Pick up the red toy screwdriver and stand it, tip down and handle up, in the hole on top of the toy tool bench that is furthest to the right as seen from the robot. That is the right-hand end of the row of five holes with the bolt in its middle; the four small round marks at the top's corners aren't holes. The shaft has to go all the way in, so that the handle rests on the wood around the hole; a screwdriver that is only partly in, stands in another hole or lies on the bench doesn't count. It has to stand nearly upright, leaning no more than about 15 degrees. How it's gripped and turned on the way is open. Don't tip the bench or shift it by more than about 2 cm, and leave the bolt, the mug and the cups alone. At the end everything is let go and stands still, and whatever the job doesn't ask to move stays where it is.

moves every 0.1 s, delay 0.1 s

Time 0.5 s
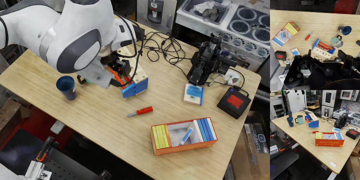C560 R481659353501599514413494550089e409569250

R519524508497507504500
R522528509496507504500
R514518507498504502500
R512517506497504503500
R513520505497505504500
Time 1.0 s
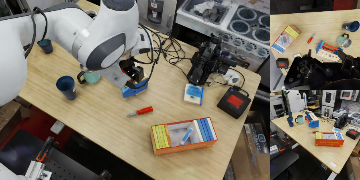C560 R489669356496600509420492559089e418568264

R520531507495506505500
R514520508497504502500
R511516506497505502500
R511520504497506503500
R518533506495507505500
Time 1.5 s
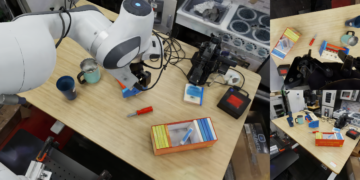C560 R496682358490600502427491568089e426570275

R514522507497504503500
R510517507498504503500
R509520504497506504500
R515534505495507505500
R512523506497504503500
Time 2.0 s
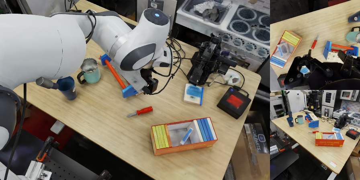C560 R503697361483599497435492576089e435575288

R509518506497504503500
R509520503496506504500
R514535505495507505500
R510525506497504503500
R507518505497504502500
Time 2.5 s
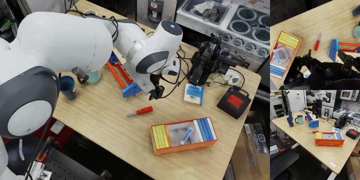C560 R508710363477597492443493582089e446585301

R506520504496506503500
R511535504495508505500
R509526504497505504500
R507519504498504503500
R505521504497506504500
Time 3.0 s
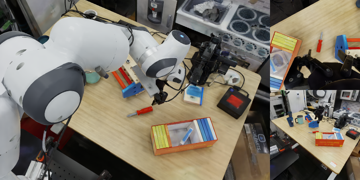C560 R512721364471595489452495587089e453594309

R508533504496507505500
R509533505496506504500
R505521505497505503500
R502515503497504503500
R503513502498502502500
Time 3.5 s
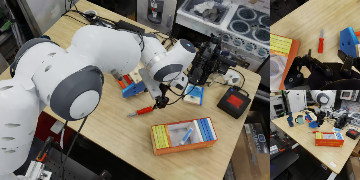C560 R514735365464592486462499592089e459604314

R503511502499502502500
R501508503499502502500
R501509501499502502500
R502509501
R501507502499502501500
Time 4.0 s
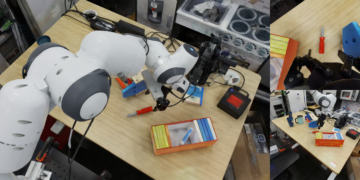C560 R515741366461591485464500593089e462610316

R500503502
R500504502
R501505501500501501500
R501505501
R501503501
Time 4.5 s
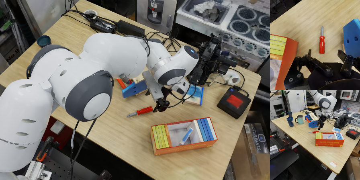C560 R516743366460590485466501594089e463612317

hold
hold
hold
hold
R494504499500500500467
R490509497500501500467
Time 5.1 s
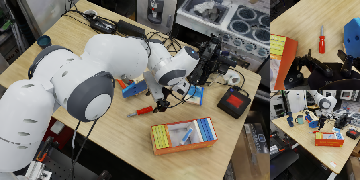C560 R515743366459590485466500594085e463613317

R487519496500501500470
R489525496500501499480
R493525498500500499489
R497522499
R500514501
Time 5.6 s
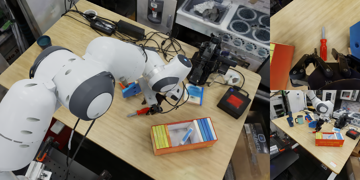C560 R510754364460590485467501594055e463615319

R501510501
R501505501500500500460
R501502501500500500460
R501500501500500500460
R500501500500500500460
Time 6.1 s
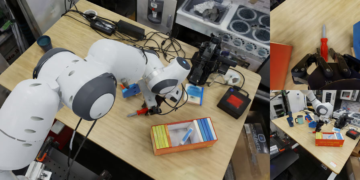C560 R510756364460590485467501594033e464617320

R500501500500500500468
R500501500500500500476
R500501500500500500476
R500501500500500500476
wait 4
R500494500
R500488500
R501471500500501496490
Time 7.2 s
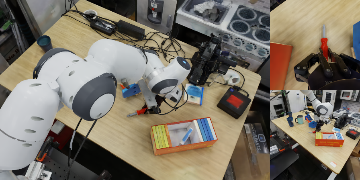C560 R511755365460590485467501594024e462614319

R500457498500503493490
R498450498500504487490
R497453497499505484490
R497474497499503489490
R498492497499501497490
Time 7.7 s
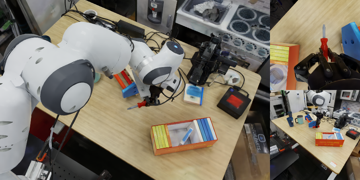C560 R510735366477596487474507596024e454600315

R503503496
R503500499
R498495501
R498496500
R499499498
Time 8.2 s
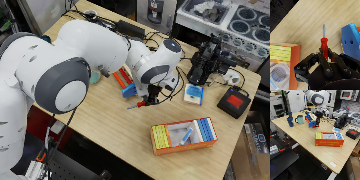C560 R511736365476596486474507596024e452598315

hold
hold
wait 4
R500495501500500497490
R500491502499500495490
R498481504496501489490
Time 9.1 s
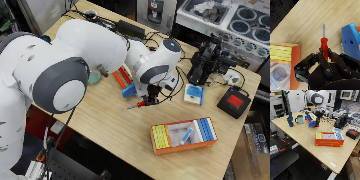C560 R511734365480597487475508596024e449596314

R498475506494503485490
R496470508495503481490
R496470508495503481490
R497472509496503480490
R497473512496503480490
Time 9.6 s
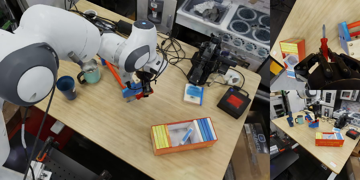C560 R510719370509597479485522596024e435588313

R496475514497504480490
R497476513498504480490
R497477515499504479490
R496478516500504479490
R495481517500504480490
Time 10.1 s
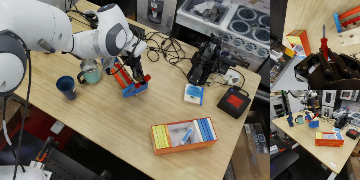C560 R507707379541588475500527596024e422586314

R496483517500505480490
R497486519501505480490
R496487520502505479490
R497490518503505480490
R497492519503506480490
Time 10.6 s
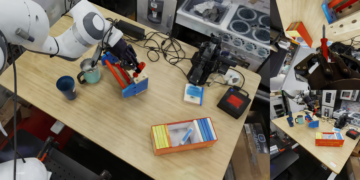C560 R504700388566570473518521596024e411590319

R497495518503506482490
R497497517503506484490
R499498511502504489490
R500498509502504491490
R500499508502504491490
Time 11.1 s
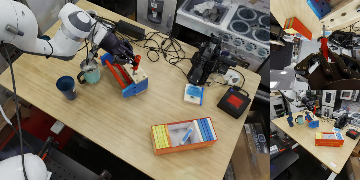C560 R502699395578554469530510595024e401599327

R498501508502503491490
R499501506501502494490
R500500505501502495490
R501499506502503494490
R499503505501503495490
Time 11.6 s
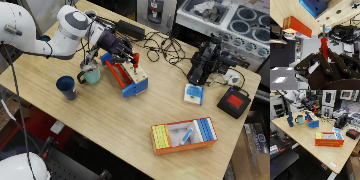C560 R501700398583546467535503594024e398604330

R499503504500502496490
R500500503501502497490
R501499502
hold
hold
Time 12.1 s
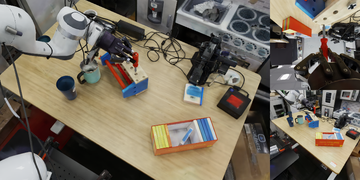C560 R501700399584543466537501593024e397608332

hold
R502503502
R503505503
R503509503
R501509502
R500510501
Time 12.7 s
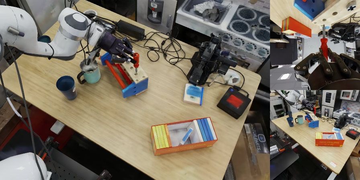C560 R502703399584543465538501593024e397610333

R500510501
R501510501
R501510501
R501512501
R501513501
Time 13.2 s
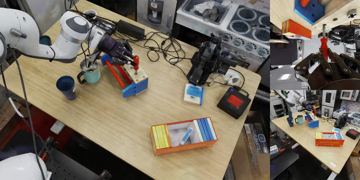C560 R502708399584543465538501593024e398613335

R501515501
R501516501
R500510502
R501509502
R500508501
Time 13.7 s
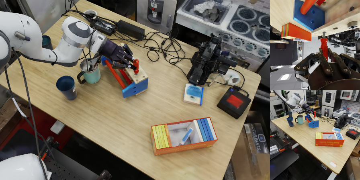C560 R502713400584543466538501593024e398617337

R501511500
R501507501
R501505502
R500506501
R500508500
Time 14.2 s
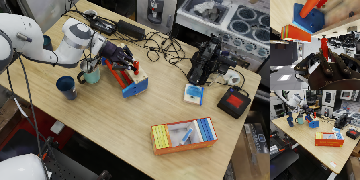C560 R502717399584543465538501593024e398618337

R500508501
R501506501
R501504501
R501502501
hold
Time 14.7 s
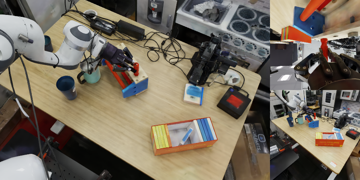C560 R502719399584543466538501593024e398620338

hold
hold
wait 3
R500501500501500500520
R500501500501500500520
R500501500500500500520
